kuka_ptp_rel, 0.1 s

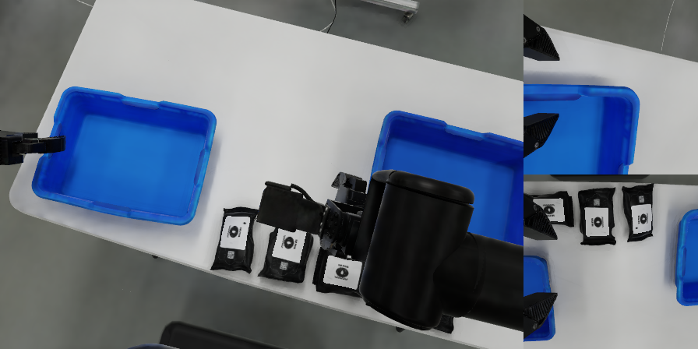R joints -60 -36 82 -132 -38 89 2, 360 -61 252, 34 13 -93, 94 -2 34, 61. L joints -7 32 13 -66 15 47 -34, 402 499 68, 48 -16 -86, 7 -97 22, 61. Camera 152 -1 1013, 29 8 -95, 25 -97 0

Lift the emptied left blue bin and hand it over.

R: GRIP(60.2)
L: PTP_REL {A1 -0.82, A2 -0.11, A3 -0.44, A4 1.48, A5 -0.34, A6 -0.88, A7 -0.07}
L: GRIP(60.1)
